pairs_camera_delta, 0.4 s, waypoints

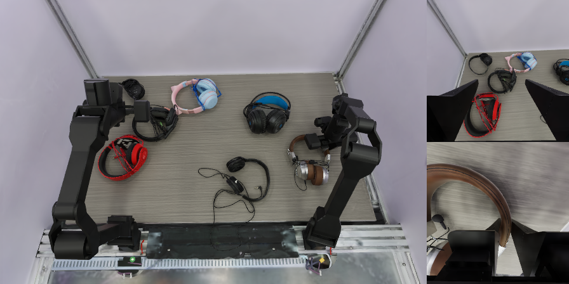R 440 30 1059, 2 60 80, 99 -14 8, 12. L -274 -114 841, 4 -35 93, 100 3 -3, 86. Camera 960, -2 -51 -86

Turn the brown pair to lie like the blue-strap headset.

R: position x=+0 y=+3 z=+3 rotation rx=-0.4 ry=-0.4 rz=+0.3 grip=+17 | L: position x=+0 y=+0 z=+0 rotation rx=+0.1 ry=+0.0 rz=+0.0
